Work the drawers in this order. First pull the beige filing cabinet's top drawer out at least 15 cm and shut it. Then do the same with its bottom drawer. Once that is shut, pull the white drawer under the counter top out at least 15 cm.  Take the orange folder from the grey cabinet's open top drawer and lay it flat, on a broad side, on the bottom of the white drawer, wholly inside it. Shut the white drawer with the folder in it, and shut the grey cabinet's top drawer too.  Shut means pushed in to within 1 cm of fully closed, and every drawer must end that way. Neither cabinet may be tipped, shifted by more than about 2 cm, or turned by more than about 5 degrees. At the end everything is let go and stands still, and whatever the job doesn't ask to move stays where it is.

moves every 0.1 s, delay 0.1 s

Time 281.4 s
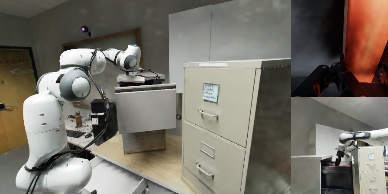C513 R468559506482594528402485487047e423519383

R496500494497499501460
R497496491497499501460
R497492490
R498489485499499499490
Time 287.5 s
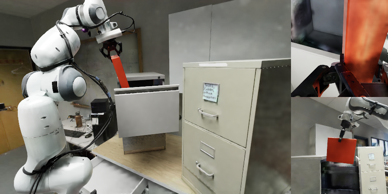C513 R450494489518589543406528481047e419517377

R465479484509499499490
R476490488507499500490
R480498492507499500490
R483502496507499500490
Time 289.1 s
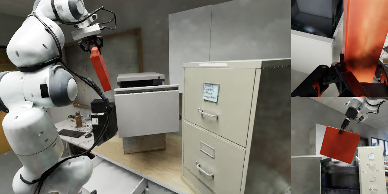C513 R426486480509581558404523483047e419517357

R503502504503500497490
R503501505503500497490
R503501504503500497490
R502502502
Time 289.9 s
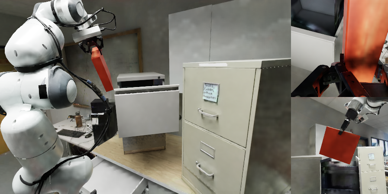C513 R426487480512579560405527483047e420517354

hold
R500499502
R500499502
R500499502
R500499502
R500499502
R499503505499501500490e499499506
R496516515496503501490e498498512
R491536530492506502490e497497522
R486562545487509502490e495497533
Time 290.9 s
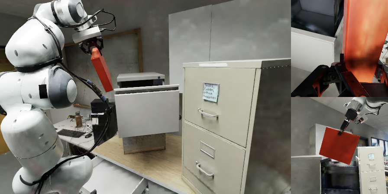C513 R426487481512579560405526484047e420517354

R480588558483513502490e492497543
R476611564480516501490e488499552
R472630564478519499490e484501559
R482596543484515499490e488502544
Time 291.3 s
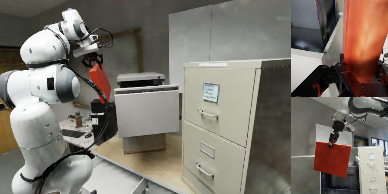C513 R418515498517589543403522493047e417516366

R481604536484517496490e485505546
R481617527483519493490e480509548
R478641518480523489490e474513553
R484609510485517491490e479511541
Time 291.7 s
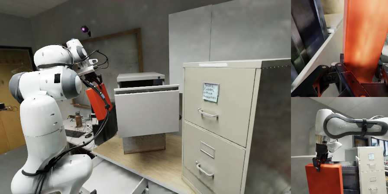C513 R409551512527594522404527506047e411518382

R486618503485518487490e474516544
R491622491486519483490e469520543
R496634477485521478490e463526545
R501599478489516483490e472520532
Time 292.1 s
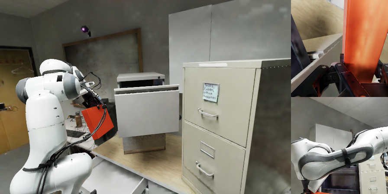C513 R401591515542591502411541518047e402523396

R507597472490515480490e469524532
R514591465492515477490e468526529
R520592455492515474490e465530527
R524590449493514472490e463532525
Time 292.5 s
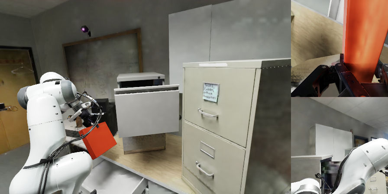C513 R399626508558580488424559526047e391532407

R527578450495512473490e465532521
R530558455496509475490e470528516
R529536463497507479490e478520509
R526514472498505485490e487511503
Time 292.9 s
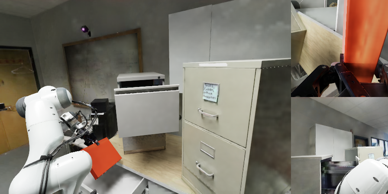C513 R402655496574564479442576530047e380542414

R522496481498504490490e495502498
R519485486498504494490
R517481488498504495490
R516481488497504496490
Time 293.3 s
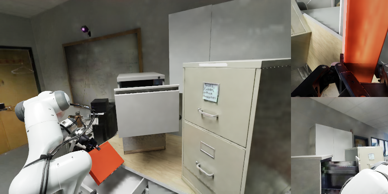C513 R404661493578559479449580532047e377546416

R515482487497503496490
R514482487497503496490
R512483487497503496490
R509486488497502498490
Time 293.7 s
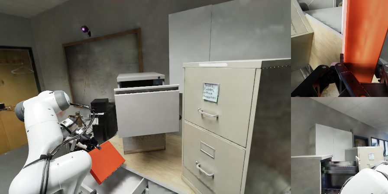C513 R406659493579558478450580533047e377546416

R505491490
R502496494
R501499497
hold
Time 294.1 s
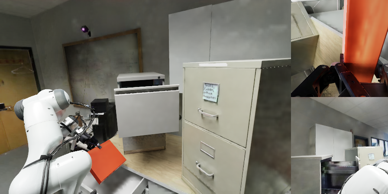C513 R408656490579556475453582532047e378544415

hold
R499502502
R499501502
R499501502
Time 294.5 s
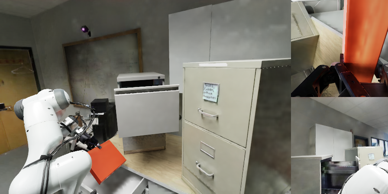C513 R408656490579556475452582531047e378544415

R499501502
R499501502
R499501502
R499501502
R500510503
R500518503501500499490
R501528503
R501536503
R501546503
R500552502
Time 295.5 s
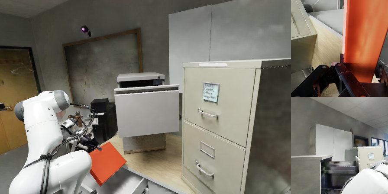C513 R409661490580555476452583530047e376546416

R499547502
R499549502502502500490
R498551503502503501490
R498546503502503501490
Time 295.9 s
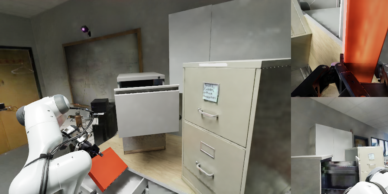C513 R409673490581554478453583529047e373553420

R498549502502504501490
R498552501502504501490
R497548500502505501490
R497548499502505502490
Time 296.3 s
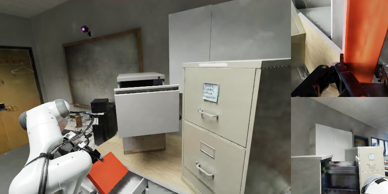C513 R410685491582553479453584528047e371560424

R497547499502505502490
R497542499502505502490
R497537498502505502490
R498531498502505503490
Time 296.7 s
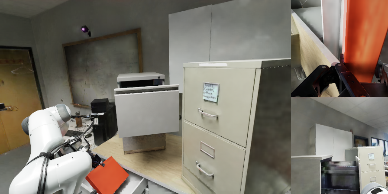C513 R410695491582553479453583528047e370567427

R498526497502505505490
R500519495502505505490
R501514493502506504490
R504509490501506503514
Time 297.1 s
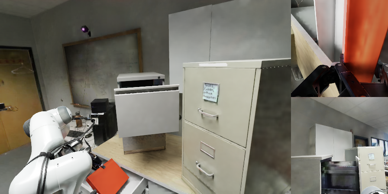C513 R410700492581555480451583528047e370570428

R507506487501507503509
R508508485499508504519
R509510483498510505512
R507514482497512506514
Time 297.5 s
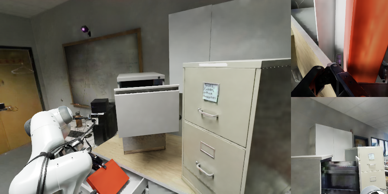C513 R412700491581555479451582529062e371570429

R504518482496513507507
R498526484496513507510
R493533488496513508500
R490542491497512508507
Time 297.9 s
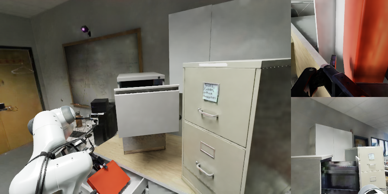C513 R414701489578557472451582530074e373571431

R489547493497511508500
R491542493498509506500
R492540494499508506500
R493536494500507506500
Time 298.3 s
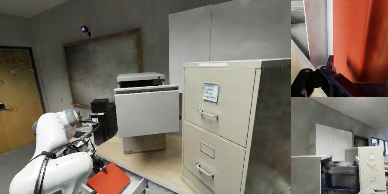C513 R413708489573560467449580531082e375576434

R493534494500507506500
R493532494500506506500
R494530494501506506500
R494530495501506507506
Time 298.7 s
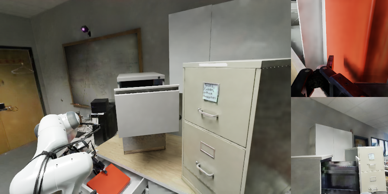C513 R412714489572561465448579532082e376580435

R494529494502506507506
R494529495502506508505
R493529495502505508500
R493525494502505507500
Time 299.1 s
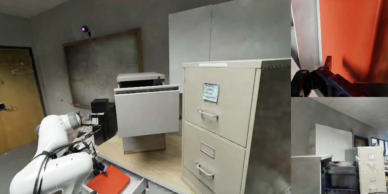C513 R412717489570563466446578533088e377582436

R494522494502505506500
R494519493501505505500
R495518493501506505500
R495518493501506505500
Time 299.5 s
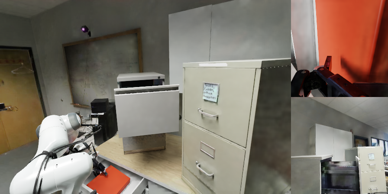C513 R412718490569564466445577533088e377582436

R495518493501506505500
R496515494501505504500
R497511496500503502500
R498505498
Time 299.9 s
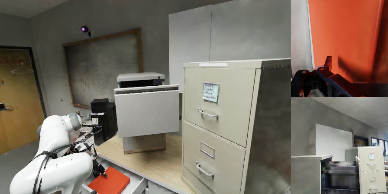C513 R411722488565567464444575535088e378583437

R499502500
hold
hold
R500498500
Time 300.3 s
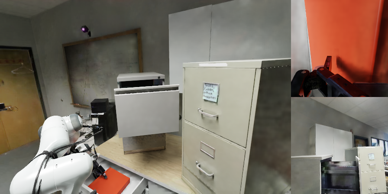C513 R411723488565567463443574536088e378584437

R500498500
R500498500
R500498500
R500498500
R500498499
R500498499
R497500501501500501500
R494503503502500503500
R486504508505500506500
R480506513507500509500
R474503517507500510500
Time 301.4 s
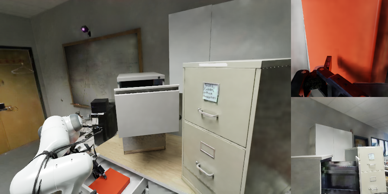C513 R408724489563569465442572537088e378584437

R470499519506500509500
R470482518504501507500
R471469517502501506500
R478453513503499503500
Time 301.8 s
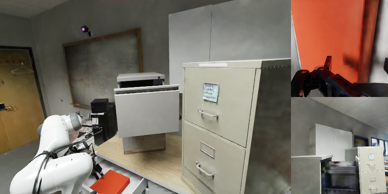C513 R401723494559574469438567541088e378583437

R483441510504496500500
R490433505505492496500
R497428500506488491500
R503447494505490491500
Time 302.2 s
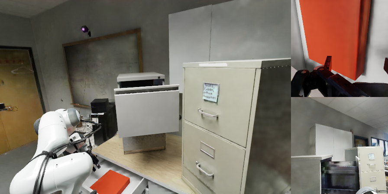C513 R394706501559576474436564543088e377573434

R505469490503493494500
R507488489501496497500
R510497492501497498500
R511500495501497498500
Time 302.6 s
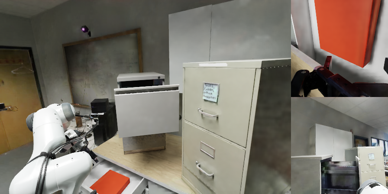C513 R393696500564574479438566541088e375565429

R508499497501497499500
R504499499
hold
R499498500
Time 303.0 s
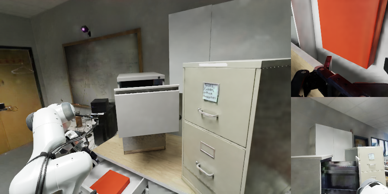C513 R395696499566572480438567540088e375564428

hold
hold
hold
R500502502
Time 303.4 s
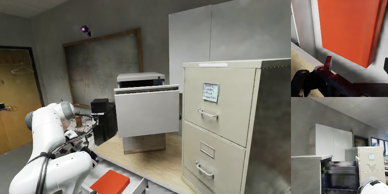C513 R395695499566573481437567540088e375563428

R500502502
R500502501
R500502501
R500502501
R497502487505496499460
R493503473509491498460
R492502466510489498460
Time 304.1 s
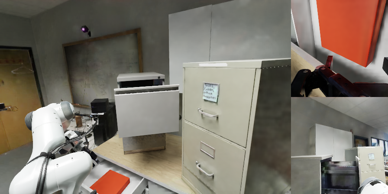C513 R395696499566573485437566541080e374562426

R487496455510488497460
R485490452511487496460
R486488456511488497460
R484486455511488496460
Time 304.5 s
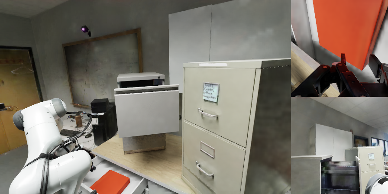C513 R391698490570572500434564540045e369557420

R482486456510488495464
R483486460510488495474
R480486461510488494484
R478486462510488493494
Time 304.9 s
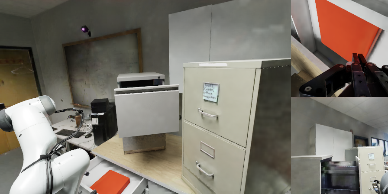C513 R384696476573566520432564537003e362550407

R478486465510488493500
R477485466510489492500
R476484468510489490500
R474484469510489489500
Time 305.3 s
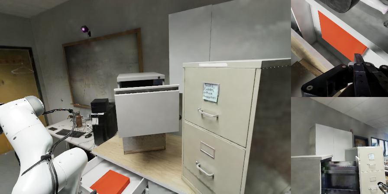C513 R377695463573559535432564534000e355549396

R470489470510489488500
R467494471510490488500
R466499473509490487500
R475502484507493490500
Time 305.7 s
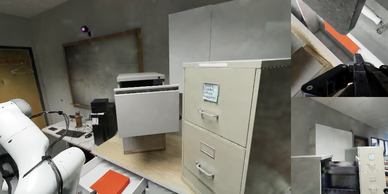C513 R369692453573549547434567532000e351549386

R477516496504498491500
R479528505502503491500
R478537509500506491500
R484545515497509493500
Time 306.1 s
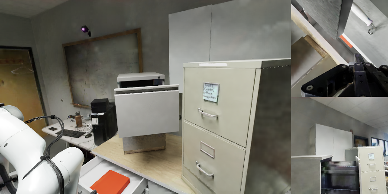C513 R361695448573540555437571532000e345557381

R492549521493512495500
R499550526491514497500
R501539522492512497500
R503538522491513499500
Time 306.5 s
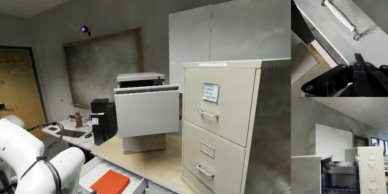C513 R359707454578540548441574534000e340569387

R504538521491513501500
R505541522489514502500
R503535518491512502500
R504527516492509501500
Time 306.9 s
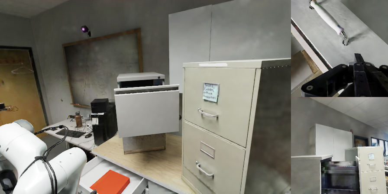C513 R362715462582543537444575536000e340578396

R504519514494506500500
R503513509495504500500
R503510507496503500500
R503508506496502500500
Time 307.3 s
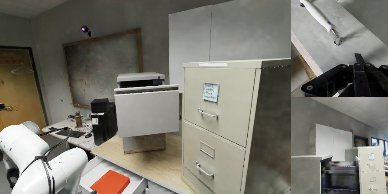C513 R364719467583545532445575536000e342582402

R504507508496502500500
R505507510497502500500
R507507513497502500500
R511507520497502500500
